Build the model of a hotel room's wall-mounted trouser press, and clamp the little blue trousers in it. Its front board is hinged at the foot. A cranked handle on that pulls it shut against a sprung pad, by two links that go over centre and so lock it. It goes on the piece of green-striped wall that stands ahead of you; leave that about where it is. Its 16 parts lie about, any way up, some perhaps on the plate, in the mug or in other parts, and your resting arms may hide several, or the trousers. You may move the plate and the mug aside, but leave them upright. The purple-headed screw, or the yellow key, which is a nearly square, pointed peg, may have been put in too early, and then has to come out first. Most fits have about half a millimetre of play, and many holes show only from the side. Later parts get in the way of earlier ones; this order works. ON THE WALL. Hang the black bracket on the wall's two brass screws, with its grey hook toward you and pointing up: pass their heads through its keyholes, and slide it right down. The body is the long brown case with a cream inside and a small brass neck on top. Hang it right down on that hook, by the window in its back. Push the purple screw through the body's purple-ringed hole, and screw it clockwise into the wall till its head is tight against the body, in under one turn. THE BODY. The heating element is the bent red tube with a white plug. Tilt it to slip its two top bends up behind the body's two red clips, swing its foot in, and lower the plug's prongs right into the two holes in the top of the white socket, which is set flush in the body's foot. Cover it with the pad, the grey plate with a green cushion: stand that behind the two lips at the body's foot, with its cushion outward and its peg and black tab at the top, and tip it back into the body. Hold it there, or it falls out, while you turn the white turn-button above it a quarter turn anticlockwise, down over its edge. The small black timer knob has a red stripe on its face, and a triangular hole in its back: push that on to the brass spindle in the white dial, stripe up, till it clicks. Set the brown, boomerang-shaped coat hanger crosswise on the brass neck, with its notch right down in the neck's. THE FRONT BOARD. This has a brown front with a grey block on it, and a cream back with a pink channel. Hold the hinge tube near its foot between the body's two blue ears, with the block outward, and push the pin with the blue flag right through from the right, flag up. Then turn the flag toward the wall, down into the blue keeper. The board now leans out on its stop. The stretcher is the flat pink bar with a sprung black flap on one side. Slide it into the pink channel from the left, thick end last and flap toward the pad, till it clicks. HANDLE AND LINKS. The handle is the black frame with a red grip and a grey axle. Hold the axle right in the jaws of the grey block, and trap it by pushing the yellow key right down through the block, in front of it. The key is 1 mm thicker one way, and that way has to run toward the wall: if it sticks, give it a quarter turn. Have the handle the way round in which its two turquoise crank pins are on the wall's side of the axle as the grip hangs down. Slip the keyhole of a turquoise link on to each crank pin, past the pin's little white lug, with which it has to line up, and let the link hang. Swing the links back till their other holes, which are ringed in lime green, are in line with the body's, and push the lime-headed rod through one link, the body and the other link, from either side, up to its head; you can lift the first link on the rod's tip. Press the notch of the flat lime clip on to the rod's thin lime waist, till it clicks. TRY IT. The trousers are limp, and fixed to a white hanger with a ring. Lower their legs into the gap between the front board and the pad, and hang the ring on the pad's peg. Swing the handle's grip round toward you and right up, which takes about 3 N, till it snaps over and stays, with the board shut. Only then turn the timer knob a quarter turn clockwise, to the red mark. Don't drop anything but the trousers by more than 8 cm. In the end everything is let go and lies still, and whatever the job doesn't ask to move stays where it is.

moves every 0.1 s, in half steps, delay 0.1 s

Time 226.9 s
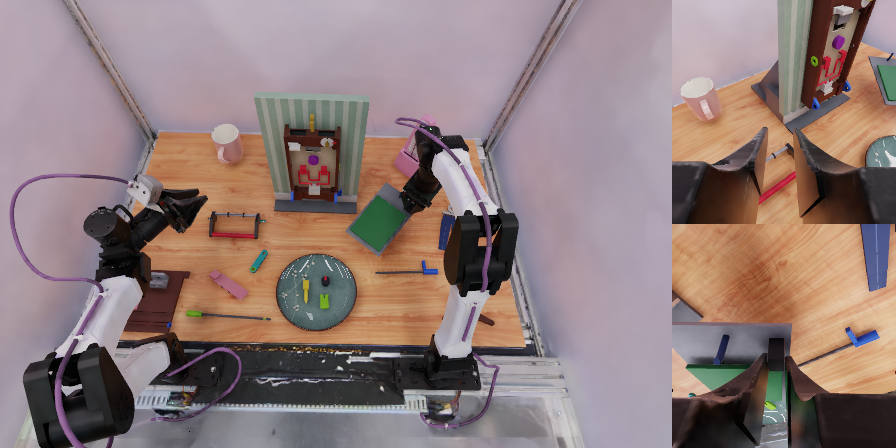C560 R555698376507597522578509438014 L429665365561497579580501439024

R445424511563486480490
R445420513567486480490
R445416515569486482490
R445416517569486482490
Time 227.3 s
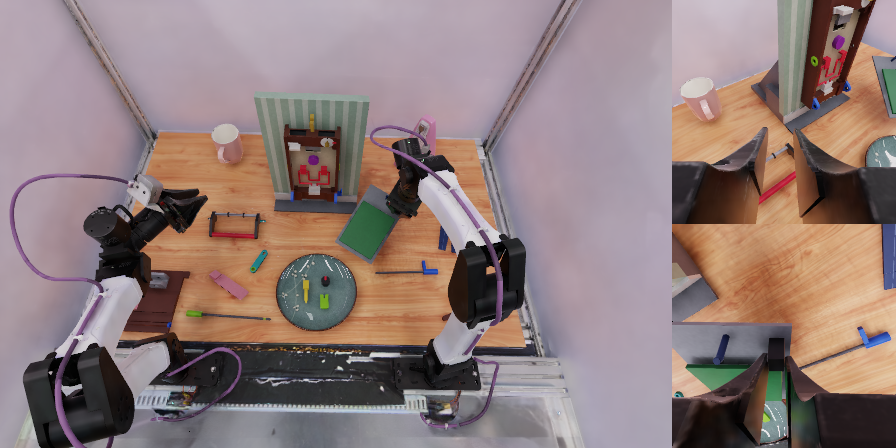C560 R545694371511590542585513449014 L429665365561497579580501439024

R445418517569488484490
R445418517569488484490
R445416515569488484490
R445412515571490484490
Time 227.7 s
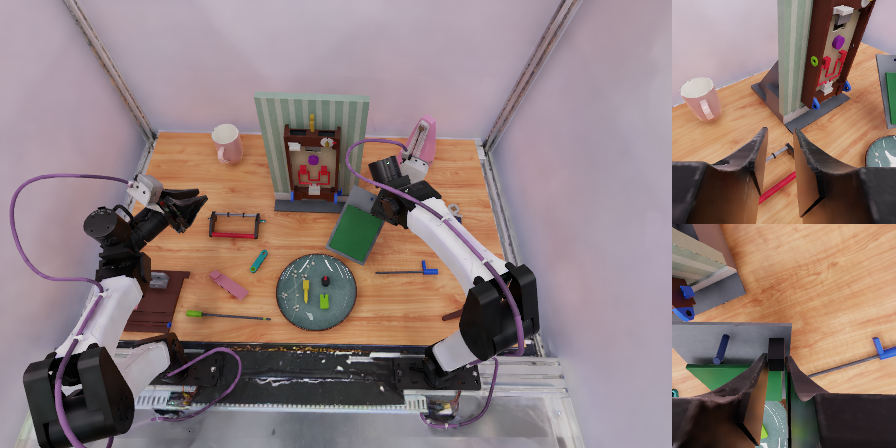C560 R536689368512577563591516462014 L429665365561497579580501439024

R445408517571490486490
R445406517573490486490
R445404517573490488490
R445402515573490488490
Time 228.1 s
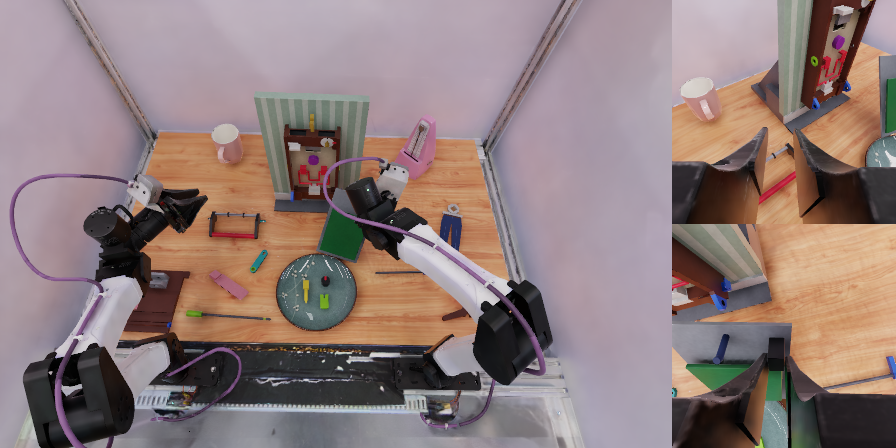C560 R526685366510559580596515477014 L429665365561497579580501439024

R443398515572490490490
R443394515572492492490
R443392515572492494490
R443390517572490496490
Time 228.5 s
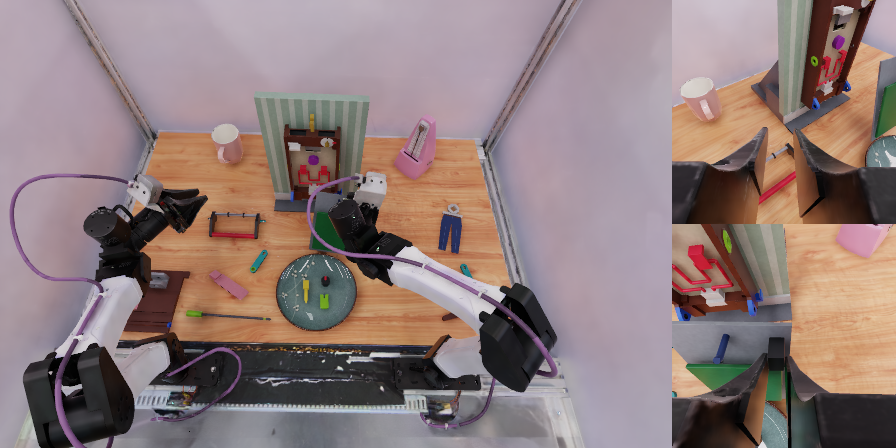C560 R517682365505537593599509491014 L429665365561497579580501439024

R443390519572490496490
R440390531570490496490
R436396538568488496490
R451402549560492499490
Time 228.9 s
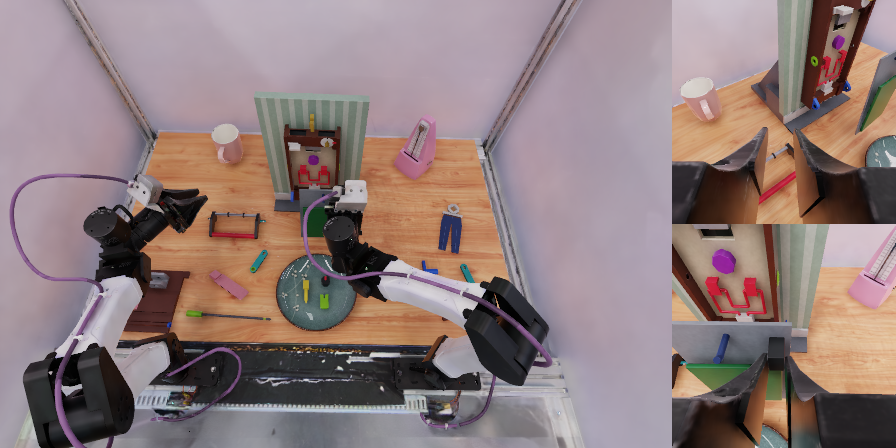C560 R508675368497513599600502503014 L429665365561497579580501439024

R467406550550494503490
R477410545543494508490
R482412539535494510490
R488412539529496514490
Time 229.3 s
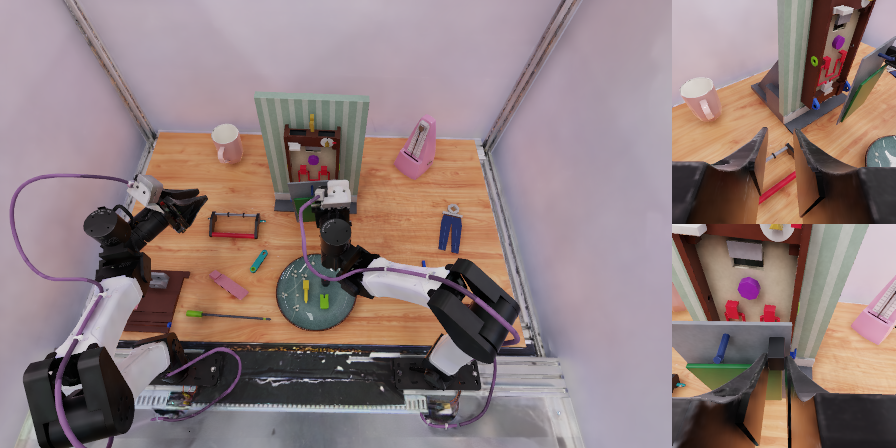C560 R502673374494498600600494506014 L429665365561497579580501439024

R486414535525496517490
R486416533523496517490
R485424525521496517490
R489430525519496515490
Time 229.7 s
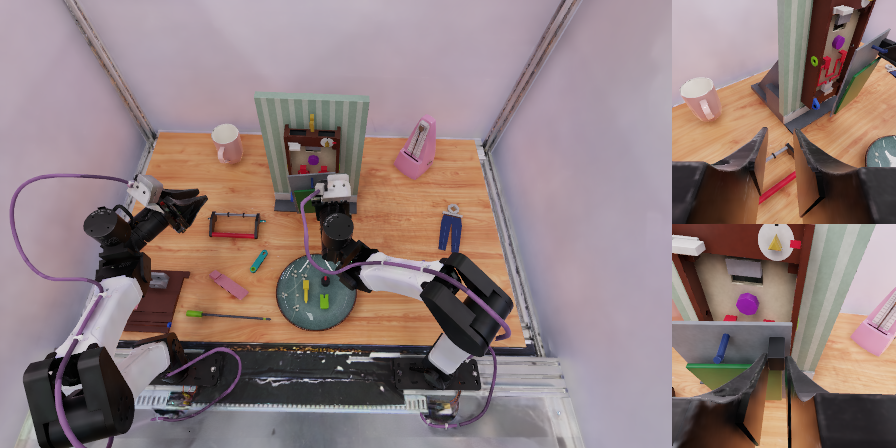C560 R502671378493494600600494506014 L429665365561497579580501439024

R489430525519496515490
R490428529519496515490
R490428529519496515490
R487430523517496515490
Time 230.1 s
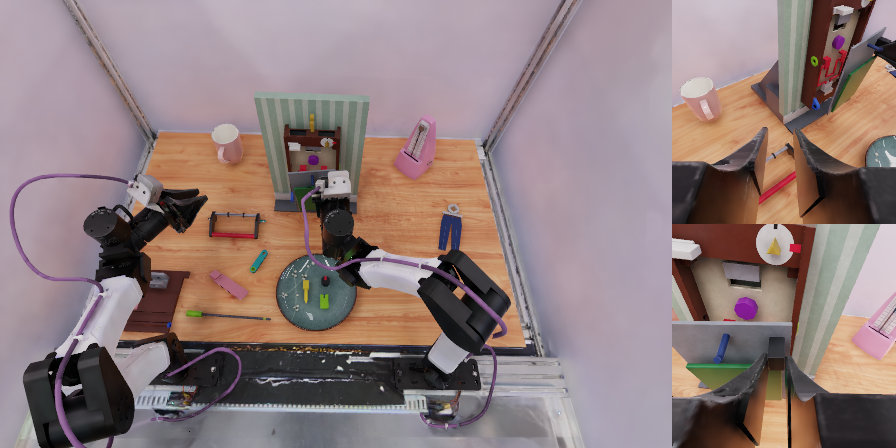C560 R502671380493494600600494507014 L429665365561497579580501439024

R487430517517496515490
R487432513517498515490
R489434511517498513490
R489434511517498513490
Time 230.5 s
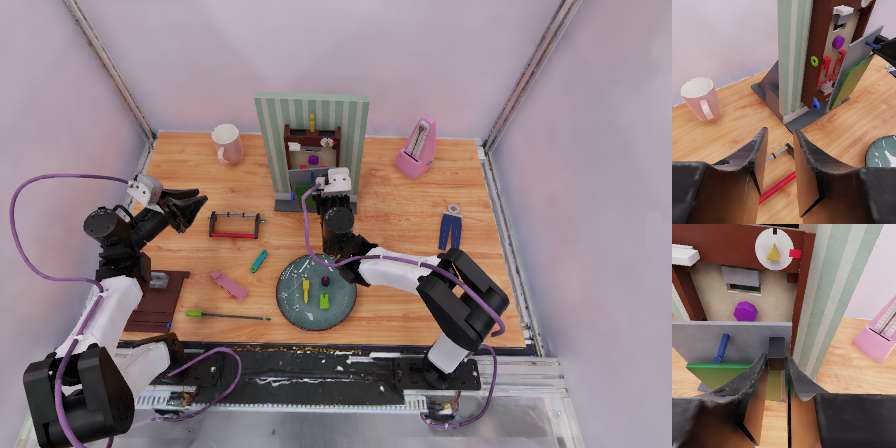C560 R502671381493494600600495507014 L429665365561497579580501439024

R489434511517498515490
R489434511517498515490
R492440506517498515490
R496456504513498511490
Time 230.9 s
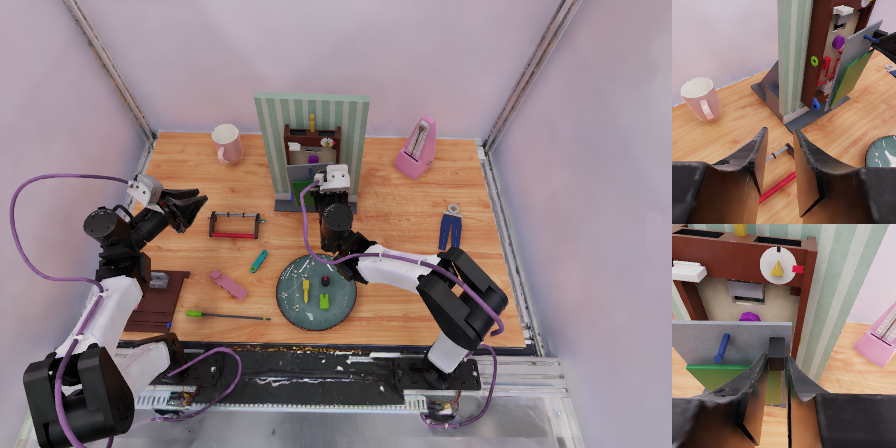C560 R501667382493491599600497507014 L429665365561497579580501439024

R502482500506498506490
R506506498
R504514498496500494490
R504516496496500494490
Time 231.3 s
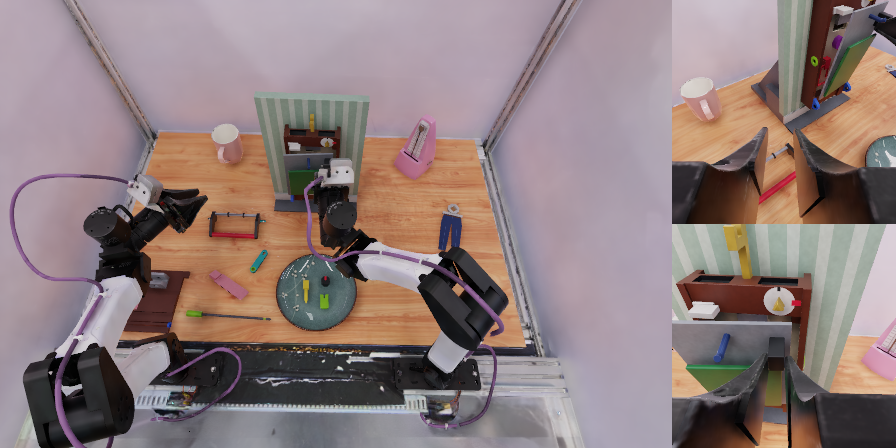C560 R500661383492484598600503508014 L429665365561497579580501439024

R504516496496500494490
R504514496496500494490
R504514496496500496490
R504514496496500496490
R504514496
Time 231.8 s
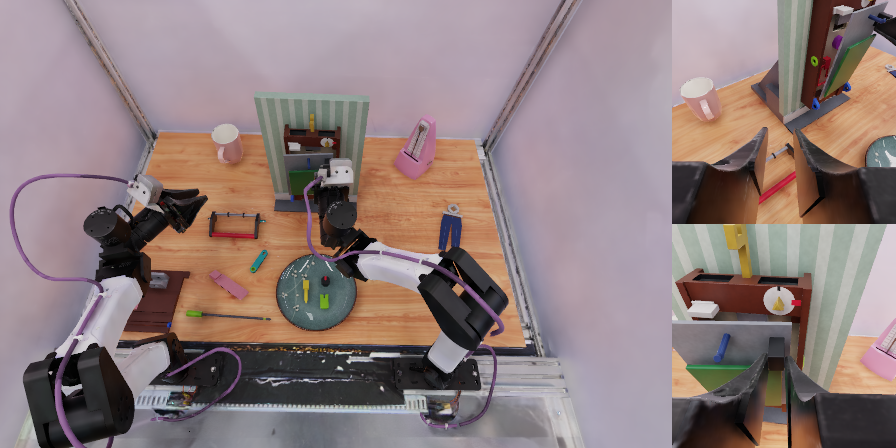C560 R500661383492484598600502508014 L429665365561497579580501439024

R502510496
hold
hold
R500494498
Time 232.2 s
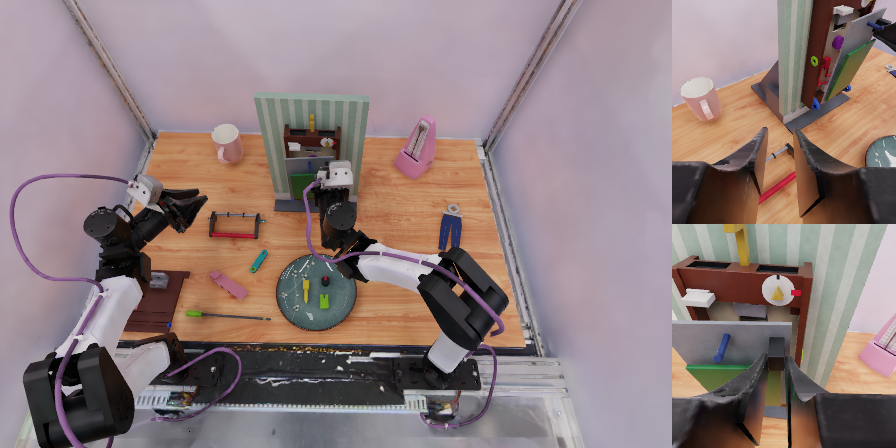C560 R501663383492486599600500508014 L429665365561497579580501439024

hold
hold
hold
hold
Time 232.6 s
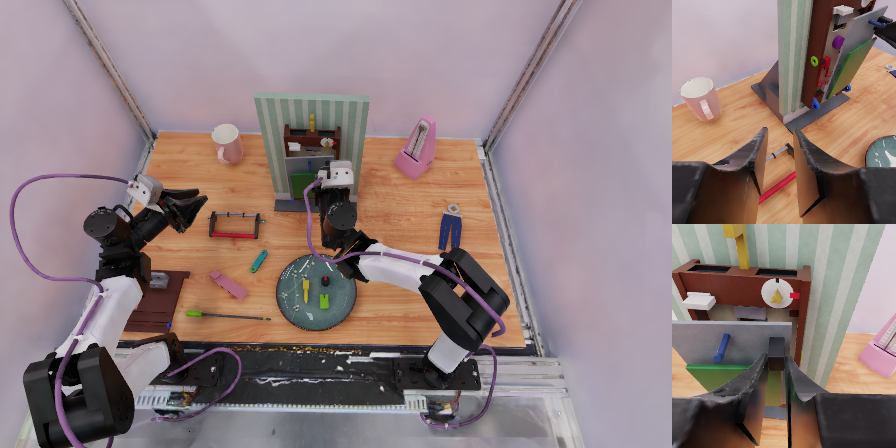C560 R501663383492486599600500508014 L429665365561497579580501439024

R500500508502500500490
R501498512506500500490
R499498512
R497498516508500500490
R495500522510500499490
R495506520508500498490
R493508518506498498490
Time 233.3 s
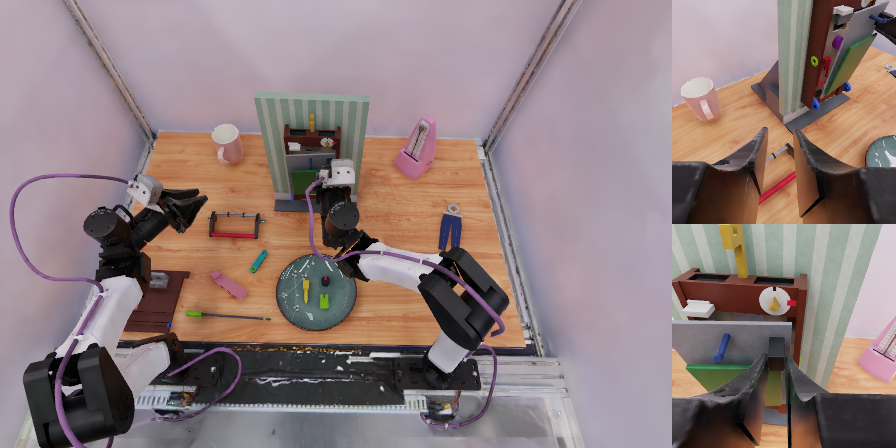C560 R502662384492483598600500508014 L429665365561497579580501439024

R493504512
R492500508
R492502508
R492504508
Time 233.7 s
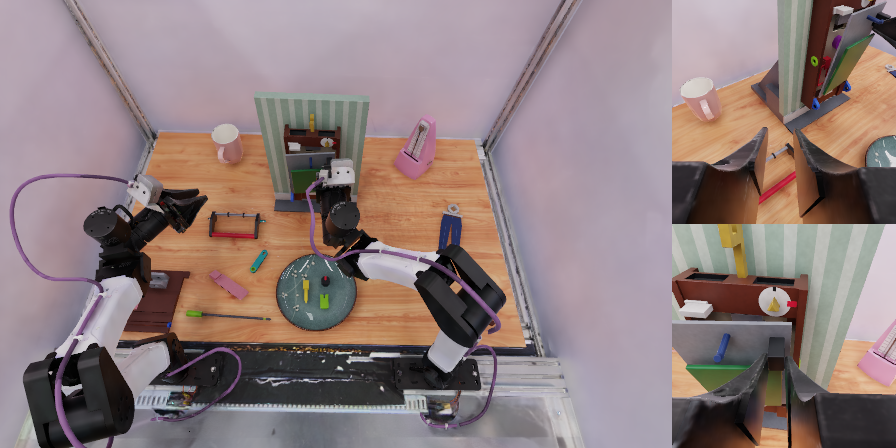C560 R501662384492482598600500508014 L429665365561497579580501439024

R494506508
R494504508
R496496504
R498490502
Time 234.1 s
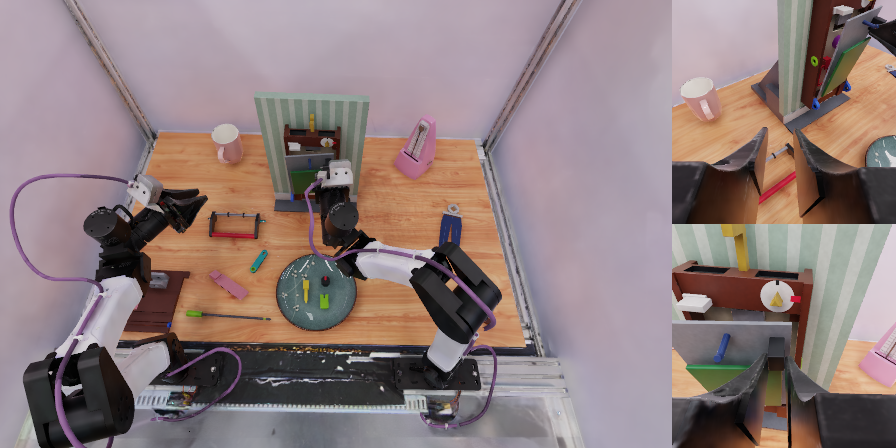C560 R501664385491482598600498509014 L429665365561497579580501439024

R498488500
R498490502
R498490502
R498490502
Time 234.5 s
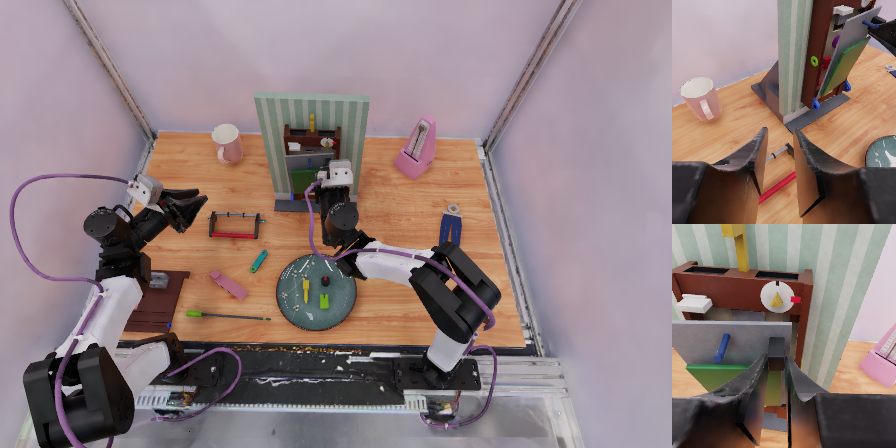C560 R501663385491481598600499509014 L429665365561497579580501439024

R498494500
hold
hold
hold
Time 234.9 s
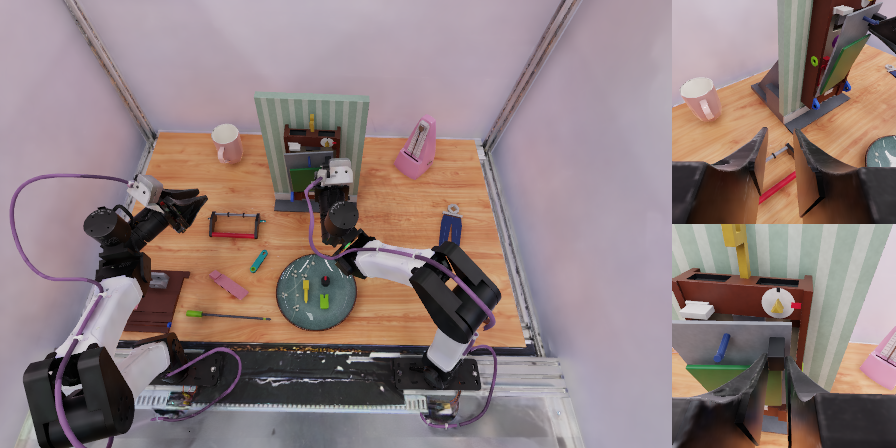C560 R501662386491481598600499509014 L429665365561497579580501439024

R506502500
R510504499
R514504499
R518506499
R516506497
R512506493
R510506491
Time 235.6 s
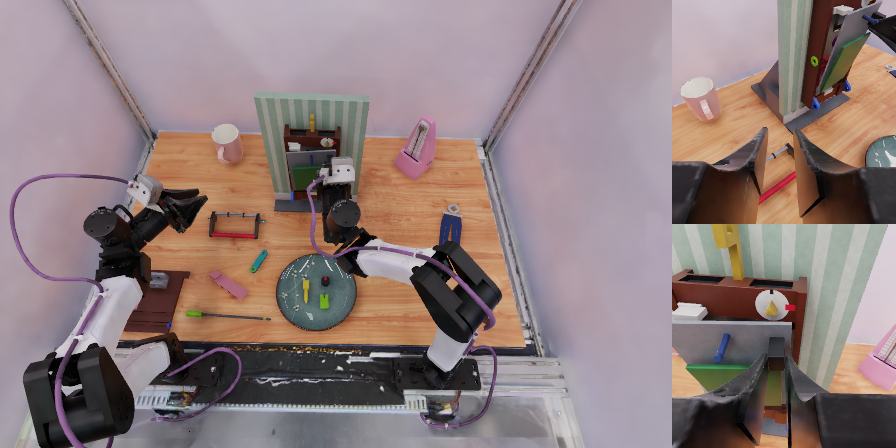C560 R502662387492480598600499508014 L429665365561497579580501439024

R508506492
R508506492
R508506492
R510506491
R508504492
R506498496
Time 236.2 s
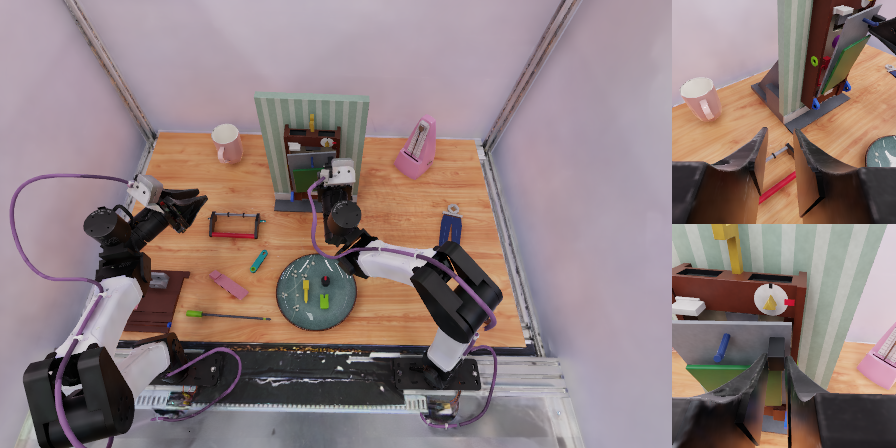C560 R502663386491481598600498509014 L429665365561497579580501439024

R506496498
R504500500
hold
hold
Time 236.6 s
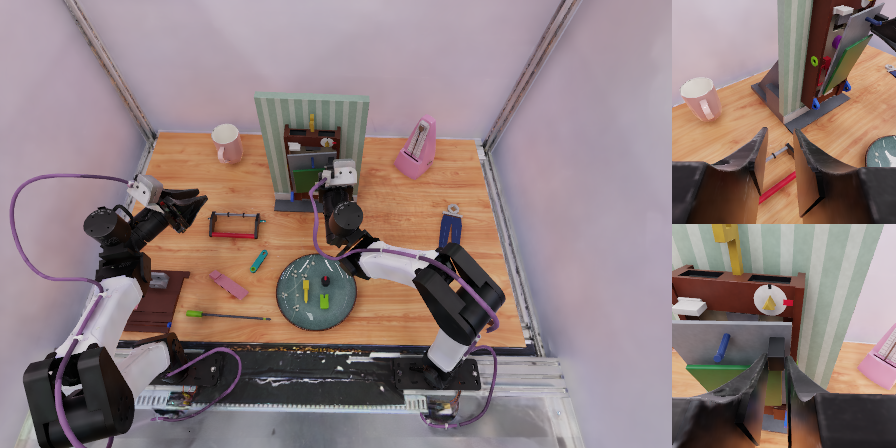C560 R503663385490481598600499510014 L429665365561497579580501439024

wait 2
R500502500500506500490
R498504498500510502490
R498504498500514502490
R500506500498516502490
R500510502498520500490
R498512504498520498490
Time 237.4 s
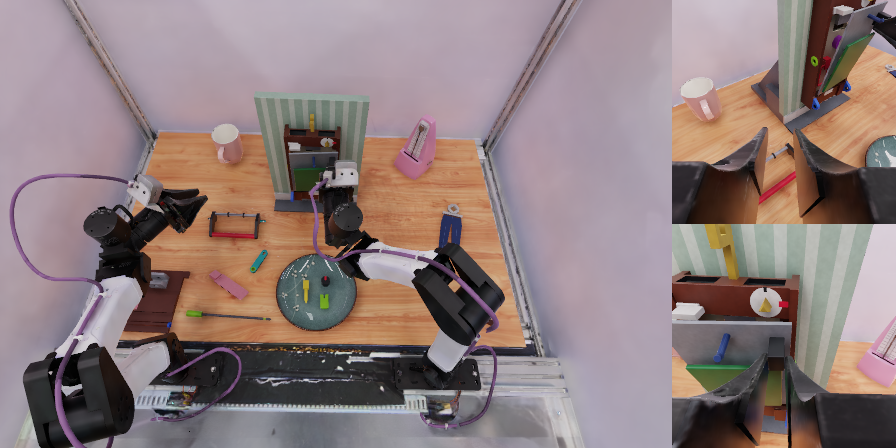C560 R503662385494480598600502506014 L429665365561497579580501439024

R496512506496518496490
R494512508496514494490
R494510508496510492490
R494510508496508492490
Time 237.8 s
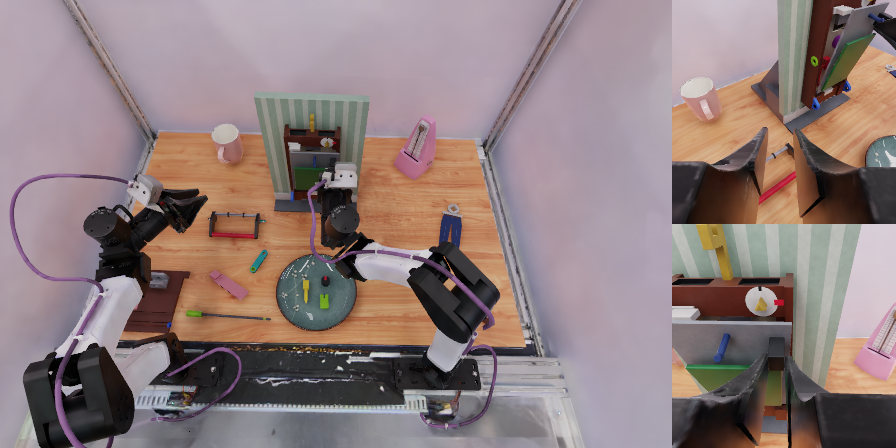C560 R504662384499479598600504502014 L429665365561497579580501439024

R492510508496508492490
R494510506496506492490
R496510506496504494490
R498510502496502494490
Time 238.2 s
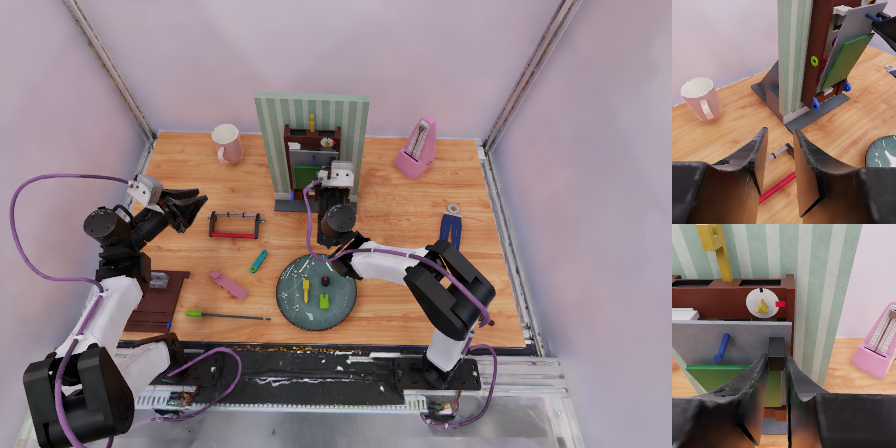C560 R503662385502479598600503499014 L429665365561497579580501439024

R498510502
R500510500
R500510500
R500508500
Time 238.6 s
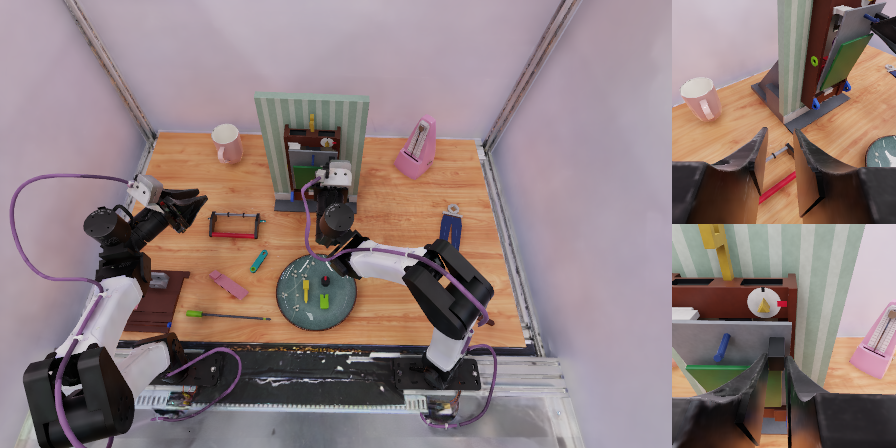C560 R503662385502480598600502498014 L429665365561497579580501439024

R500508500
R500508500
R502506500
R502506500
R502506500
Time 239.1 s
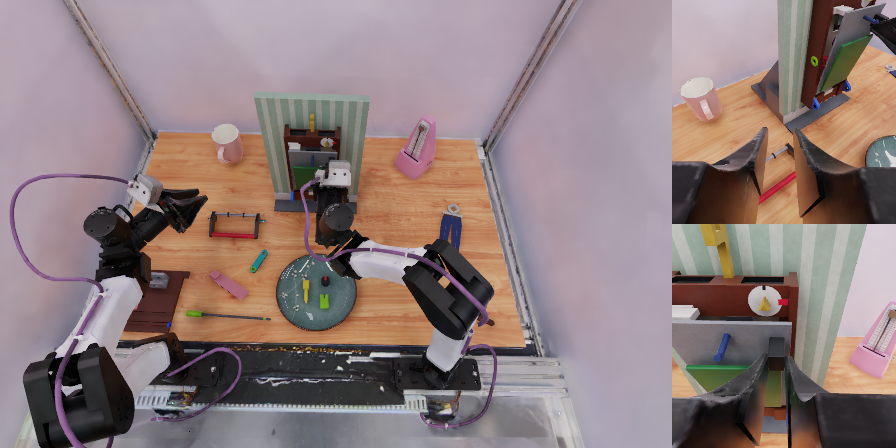C560 R503663385502480598600501498014 L429665365561497579580501439024

R500504500
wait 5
R498504500500500496490
R494508502498500492490
R496512504498500492490
R500512508496500494490
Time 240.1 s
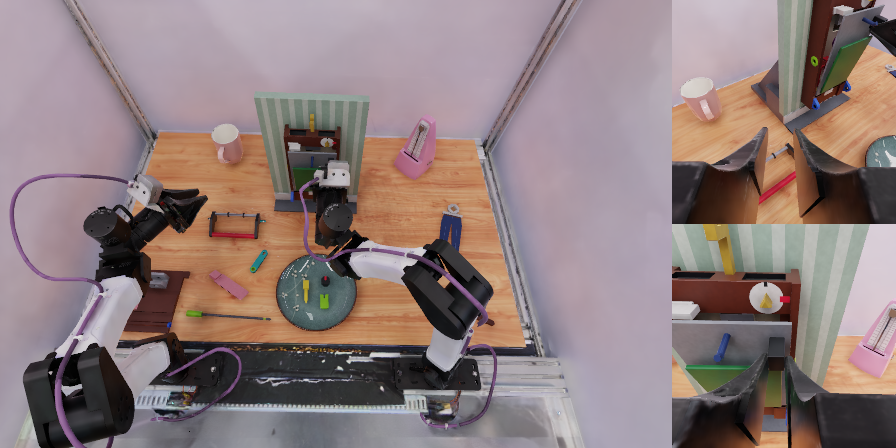C560 R502664385502481598600500498014 L429665365561497579580501439024

R503510510
R499514510494500496490
R498514508494500496490
R498514508494500496490
R500514508
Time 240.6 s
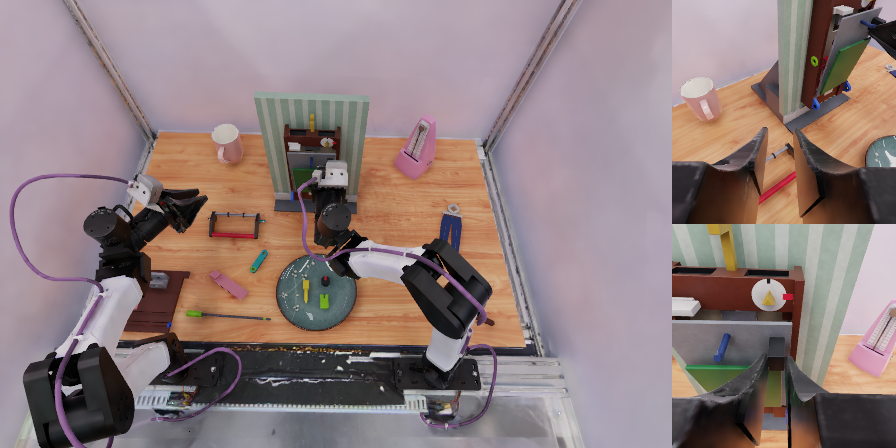C560 R502664385502482598600499498014 L429665365561497579580501439024

R500514508
R500514506
R500514506
R500514506
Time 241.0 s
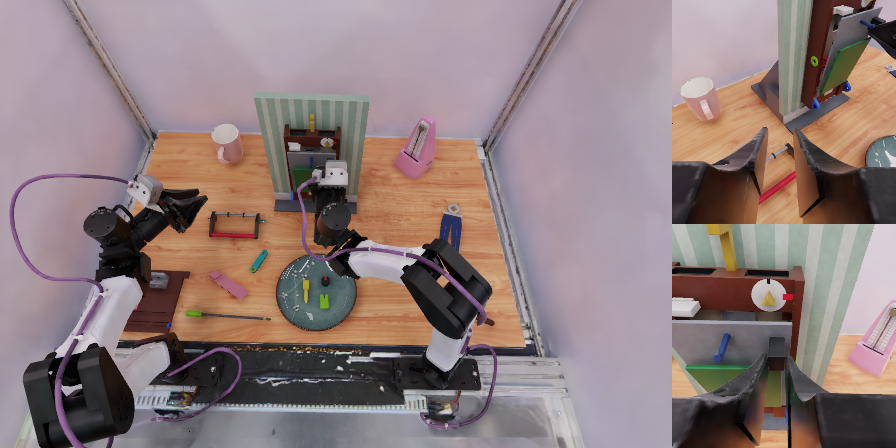C560 R502664385502482598600499498014 L429665365561497579580501439024

R498512506
R498510504
R498508502
hold
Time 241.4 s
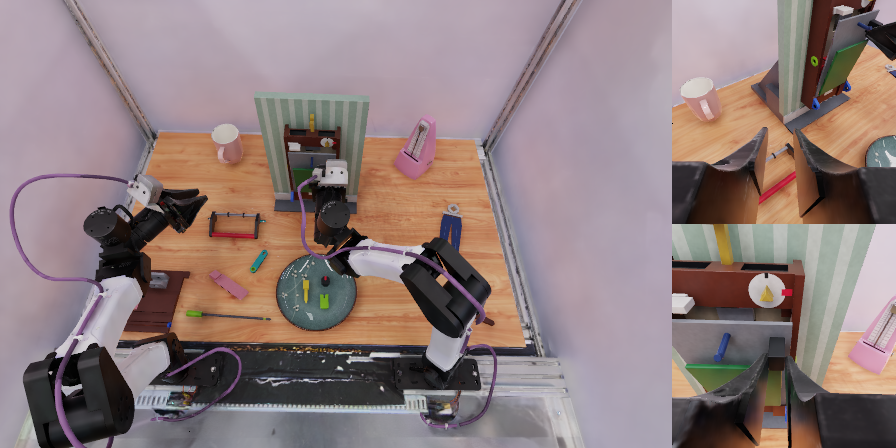C560 R502666386502484599600499498014 L429665365561497579580501439024

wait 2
R498498506496498500490 L528496506498496500500
R501498512492500500490 L555490515498492500500
R501498518488500501490 L579486518498486500500
R501500518488498503490 L581476519500480502500
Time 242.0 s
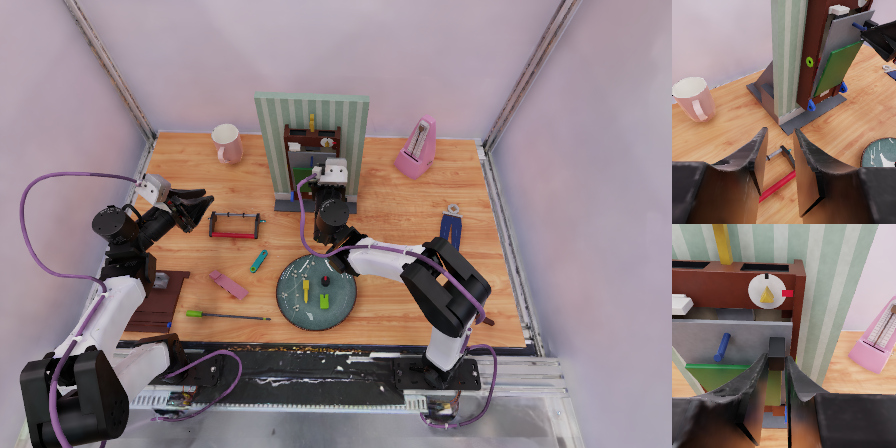C560 R502665387502486599600499497014 L435665365562498579579499438024

R501500516488498503490 L565468522502472502500
R501502514488498503490 L560466525502466502509
R499502516488498503490 L558466525500464502509
R499502516486498505490 L560470527498462502507
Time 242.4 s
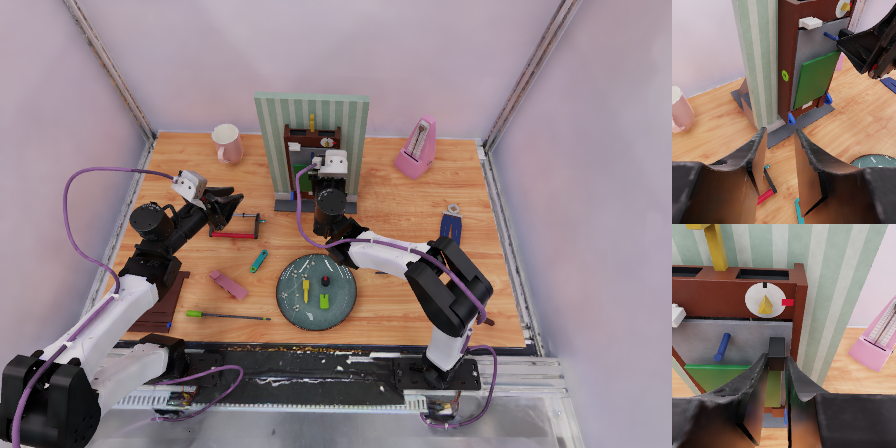C560 R502665390503490600600499497014 L451663365559499581581499441029

R501502510490498505490 L558474535498462502500
R500502506492496504490 L556480541498462502500
R498502506496496502490 L554480541498464502500
R498502506 L551476549500468502500
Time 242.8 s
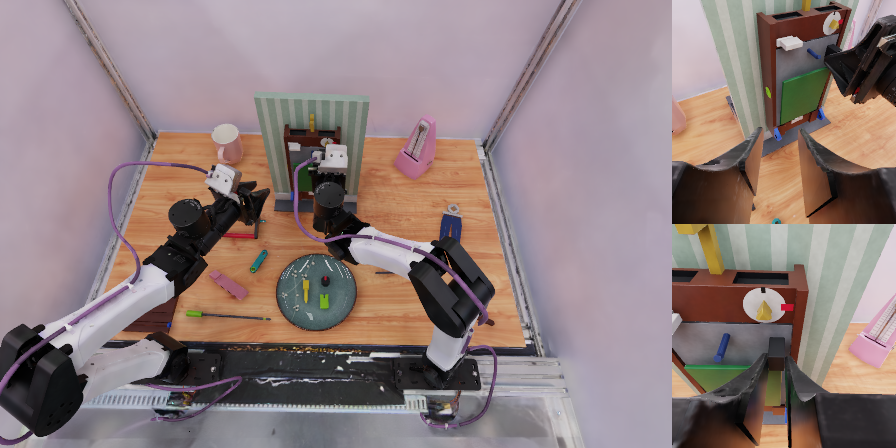C560 R502665391503494600600499497014 L465661368550501587587499450033

R498502506 L545470554502472500500
R498502506 L537472554504476500500
R498502506 L531476544504480500500
R498502506 L520478529504486498500
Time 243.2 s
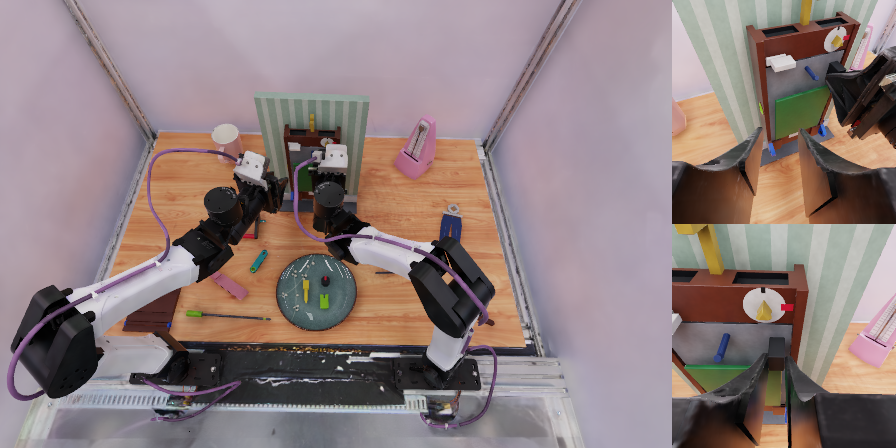C560 R502665391503494600600499497014 L474660375540504591591500459033

R498502506 L516474527506490498500
R498502506 L511474525506492498500
R498502506 L514474527506494498500
R498502506 L515478525506496498500
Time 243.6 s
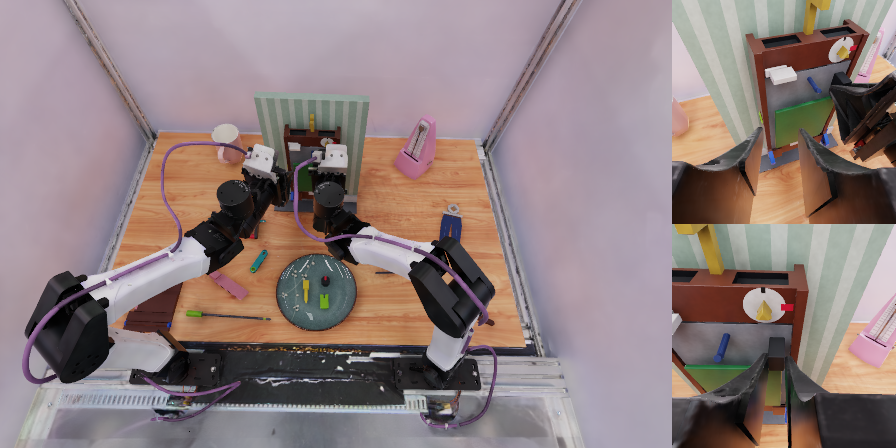C560 R502665391503494600600499497014 L476659379536505593593500464033

R500502506 L513480521506498498500
R498502506 L513478521506498498500
R498502506 L513476521506498498500
R498502506 L513474521508498496500
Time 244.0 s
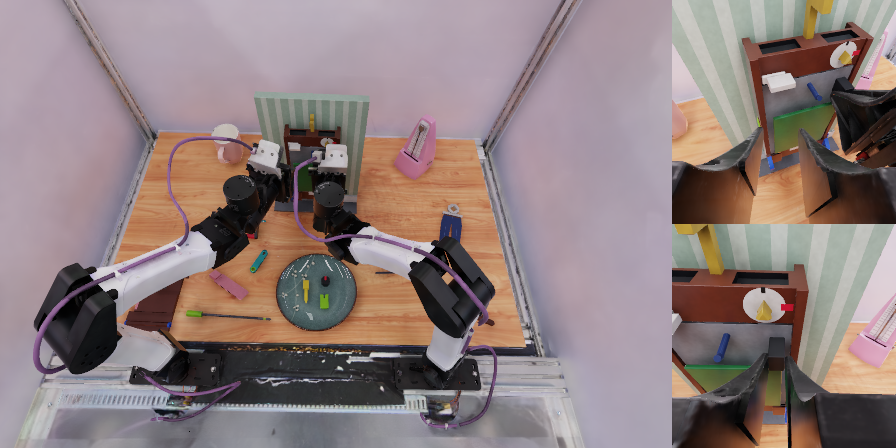C560 R502665391503494600600499497014 L478660382535505593593500465033

R498502506 L509478516506498496500
R498502506 L507480510506498498500
R498502506 L504478506506498498500
R498502506 L504476506508498496500
